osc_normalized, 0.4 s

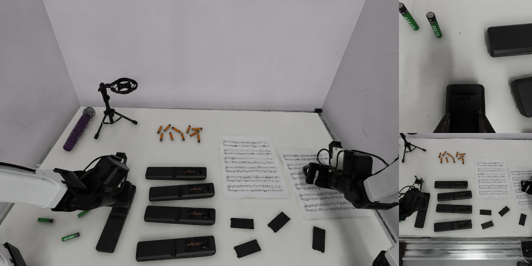R 378 -401 32, 81 5 -58, 5 99 16, 94. L 274 234 45, 64 -7 -77, -10 -100 1, 30. Camera -176 7 670, 76 0 -65, 1 -100 2

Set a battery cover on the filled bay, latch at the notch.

[0.000, 0.000, 0.000, 0.000, 0.000, 0.000, -1.00, 0.001, 0.000, 0.003, 0.000, 0.000, 0.000, 0.46]
